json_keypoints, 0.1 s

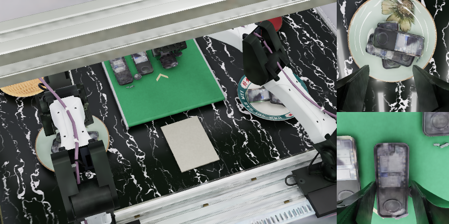R 517 -28 54, 54 -4 -84, -1 -100 4, 46. L 291 308 127, 55 1 -83, 1 -100 0, 64. Camera -522 323 1198, 57 -20 -80, -33 -94 0
{"right": {"points": [452.0, -23.7, 154.4, 517.7, 5.1, 52.6, 516.9, -61.3, 55.0]}, "left": {"points": [225.0, 307.3, 226.9, 291.6, 265.8, 126.8, 291.2, 349.9, 127.0]}}

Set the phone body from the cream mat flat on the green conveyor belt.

{"right": {"points": [460.0, -26.9, 151.0, 527.5, -16.0, 51.8, 527.7, -37.8, 52.0]}, "left": {"points": [225.1, 307.3, 227.0, 291.8, 265.9, 126.9, 291.2, 350.3, 127.2]}}
